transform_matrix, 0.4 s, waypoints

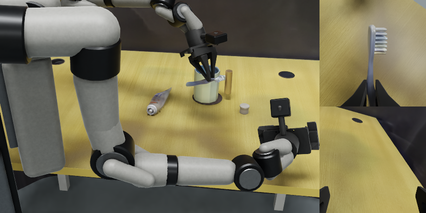R 585 -166 107, 72 68 -13, 69 -66 31, 89. L 465 48 178, 12 -54 -83, -99 -15 -5, 9. Camera -72 -852 685, 34 80 -50, 92 -39 0
right matrix: -0.128 0.685 0.717 0.585 0.316 -0.657 0.685 -0.166 0.940 0.314 -0.132 0.107; gripper: 0.089
left matrix: 0.094 -0.988 0.121 0.465 -0.829 -0.145 -0.541 0.048 0.552 -0.049 -0.833 0.178; gripper: 0.009

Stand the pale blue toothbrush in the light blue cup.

right matrix: -0.128 0.685 0.717 0.585 0.315 -0.657 0.685 -0.165 0.940 0.314 -0.132 0.107; gripper: 0.090
left matrix: 0.086 -0.954 0.286 0.523 -0.437 -0.294 -0.850 0.118 0.896 -0.052 -0.442 0.254; gripper: 0.000
